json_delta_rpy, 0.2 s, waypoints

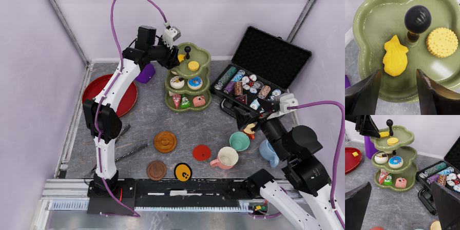R 200 -214 378, 93 37 4, 37 -93 -4, 87. L 501 31 277, 54 -69 -48, -78 -63 1, 49. Camera -163 5 954, 49 4 -87, 2 -100 -3

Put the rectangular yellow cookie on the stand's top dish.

{"right": {"position": {"x": -0.1, "y": 0.1, "z": 0.2}, "rotation": {"roll": 0.1, "pitch": 0.0, "yaw": 0.0}}, "left": {"position": {"x": -25.8, "y": 51.6, "z": 13.9}, "rotation": {"roll": -0.2, "pitch": -1.2, "yaw": -0.2}}}
